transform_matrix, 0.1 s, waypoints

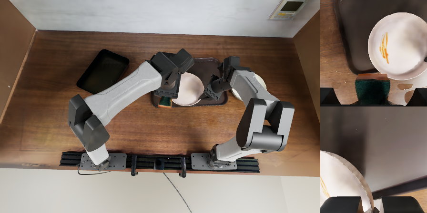R 285 -200 79, 20 34 -92, -48 -79 -39, 2. L 250 -31 176, 30 -8 -95, -18 -98 3, 39. Camera -31 1 808, 35 -1 -94, 0 -100 1
right matrix: 0.854 -0.481 0.198 0.285 -0.520 -0.785 0.336 -0.200 -0.006 -0.389 -0.921 0.079; gripper: 0.002
left matrix: 0.936 -0.184 0.300 0.250 -0.167 -0.983 -0.081 -0.031 0.310 0.025 -0.950 0.176; gripper: 0.039

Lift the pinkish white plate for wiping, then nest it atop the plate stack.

right matrix: 0.851 -0.474 0.226 0.277 -0.525 -0.765 0.374 -0.159 -0.005 -0.437 -0.899 0.093; gripper: 0.000
left matrix: 0.934 -0.188 0.304 0.250 -0.170 -0.982 -0.086 -0.033 0.314 0.028 -0.949 0.176; gripper: 0.035
